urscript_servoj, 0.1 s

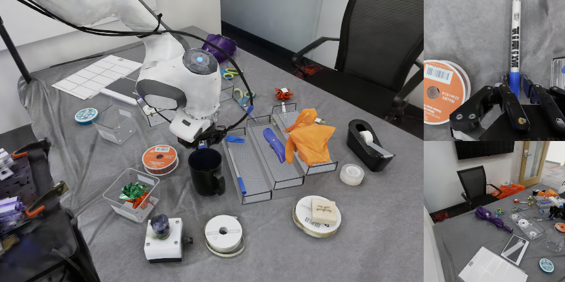R joints -35 43 12 -110 19 150 72, 577 -194 18, 12 28 -95, 91 -42 -2, 29. Camera 273 -745 601, 39 64 -66, 82 -57 -6
servoj([-0.6051, 0.7448, 0.2110, -1.9192, 0.3280, 2.6120, 1.2485])
rq_move(172)

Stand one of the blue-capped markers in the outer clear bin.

servoj([-0.6104, 0.7439, 0.2170, -1.9228, 0.3326, 2.6207, 1.2407])
rq_move(178)
